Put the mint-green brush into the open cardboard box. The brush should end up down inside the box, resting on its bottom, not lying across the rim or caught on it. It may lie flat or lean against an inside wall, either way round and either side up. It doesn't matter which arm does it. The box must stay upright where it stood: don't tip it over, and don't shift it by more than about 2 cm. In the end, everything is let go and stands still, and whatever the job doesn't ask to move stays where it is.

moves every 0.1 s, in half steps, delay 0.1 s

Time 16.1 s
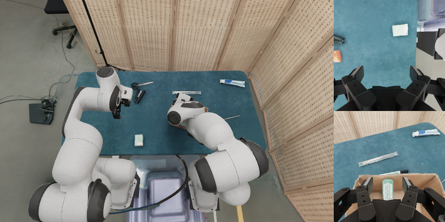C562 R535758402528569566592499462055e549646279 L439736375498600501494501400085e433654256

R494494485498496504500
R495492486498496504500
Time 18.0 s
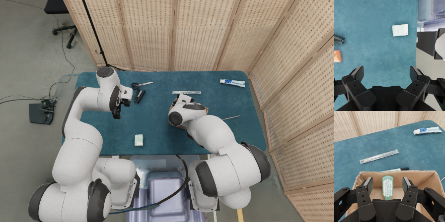C562 R535757400526571566593500464055e550647276 L439736375498600501494501400085e433654256

R500496503
hold
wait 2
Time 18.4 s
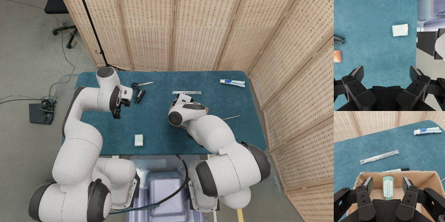C562 R535757400526571566593500464055e550647276 L439736375498600501494501400085e433654256

hold
hold
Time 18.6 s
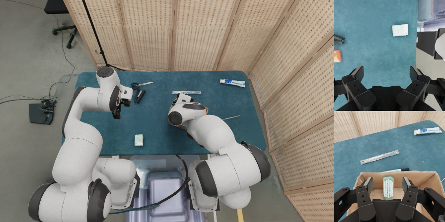C562 R535757400526571566593500464055e550647276 L439736375498600501494501400085e433654256

hold
hold
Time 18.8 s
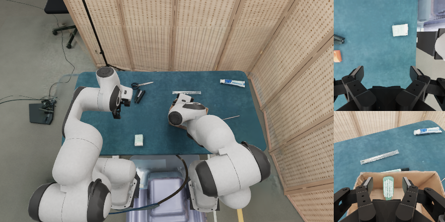C562 R535757400526571566593500463055e550647276 L439736375498600501494501400085e433654256

hold
hold
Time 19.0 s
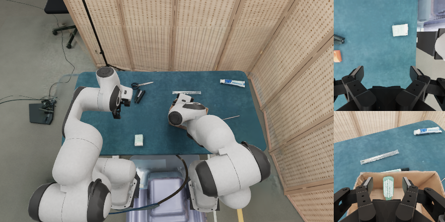C562 R535757400526571566593500463055e550647276 L439736375498600501494501400085e433654256

hold
hold
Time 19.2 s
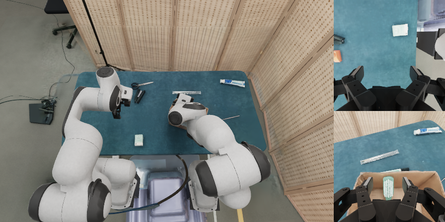C562 R535757400526571566593500463055e550647276 L439736375498600501494501400085e433654256

hold
hold
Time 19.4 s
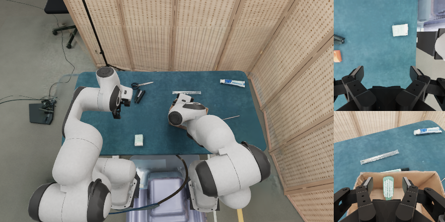C562 R535757400526571566593500464055e550647276 L439736375498600501494501400085e433654256

hold
hold
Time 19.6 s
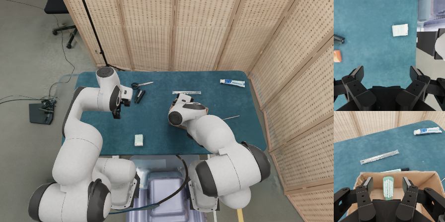C562 R535757400526571566593500464055e550647276 L439736375498600501494501400085e433654256

done
